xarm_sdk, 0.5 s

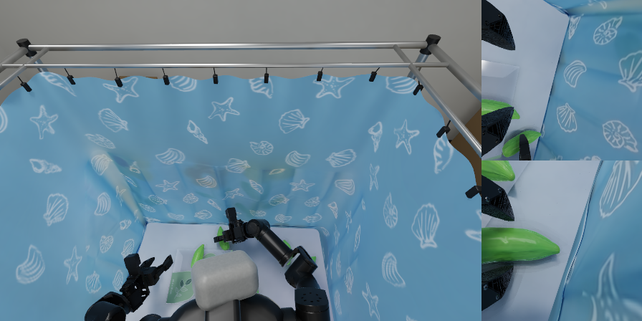R 470 55 26, 24 41 -88, 27 -90 -35, 64. L 337 318 202, 77 -16 -62, -1 -97 23, 79. Camera -47 -55 1313, 64 -2 -77, -6 -100 -3
right.set_servo_cartesian([469.5, 55.0, 25.9, -158.4, -18.7, 9.3])
right.set_gripper_position(586)
left.set_servo_cartesian([336.5, 317.9, 202.5, 159.9, -48.4, 14.4])
left.set_gripper_position(726)

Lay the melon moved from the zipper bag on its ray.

right.set_servo_cartesian([470.5, 53.5, 26.3, -158.9, -18.9, 9.8])
right.set_gripper_position(233)
left.set_servo_cartesian([336.5, 317.7, 202.5, 160.0, -48.4, 14.4])
left.set_gripper_position(738)
